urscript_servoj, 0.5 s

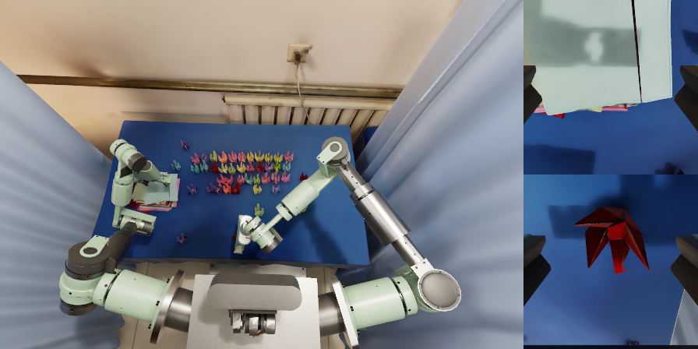R joints 2 106 -8 -100 -109 -69 49, 220 80 77, 9 19 -98, -99 8 -8, 72. L joints 49 82 -88 -108 -31 141 -36, 420 440 117, 3 -2 -100, 0 -100 2, 75. Camera -7 -8 1201, 41 0 -91, 3 -100 1
servoj([0.0269, 1.8454, -0.1354, -1.7432, -1.9061, -1.2035, 0.8511]) # right
rq_move(11) # right
servoj([0.8499, 1.4280, -1.5397, -1.8864, -0.5445, 2.4679, -0.6320]) # left
rq_move(0) # left

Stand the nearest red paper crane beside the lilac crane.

servoj([-0.0847, 1.8794, -0.1776, -1.6637, -1.9950, -1.1917, 0.8192]) # right
rq_move(10) # right
servoj([0.8487, 1.4235, -1.5427, -1.8832, -0.5466, 2.4675, -0.6285]) # left
